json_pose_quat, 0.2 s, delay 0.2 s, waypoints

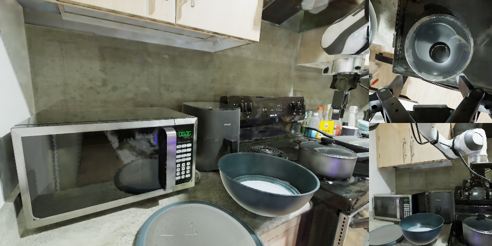R 520 -337 279, -1 2 -100, 28 -96 -2, 88. Camera 161 477 375, 89 -42 -19, -42 -90 3
{"arm": {"position": [0.520, -0.337, 0.279], "rotation": [0.009, -0.990, -0.143, 0.002], "gripper": 0.088}}

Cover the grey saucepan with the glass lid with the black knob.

{"arm": {"position": [0.518, -0.338, 0.283], "rotation": [-0.001, -0.990, -0.138, 0.002]}}
